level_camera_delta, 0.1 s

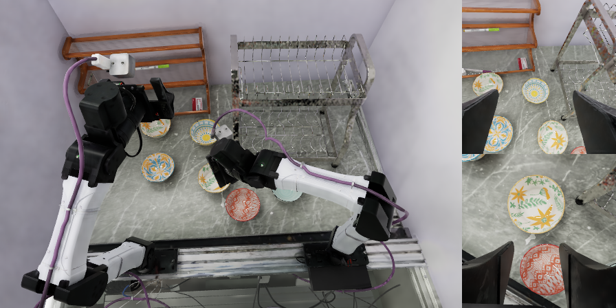R -21 781 395, -40 72 57, 83 3 55, 56. L -195 525 473, 17 19 97, 98 -17 -14, 90. Camera 973, -1 86 50, 100 1 0

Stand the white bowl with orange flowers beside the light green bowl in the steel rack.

R440550508535498491482
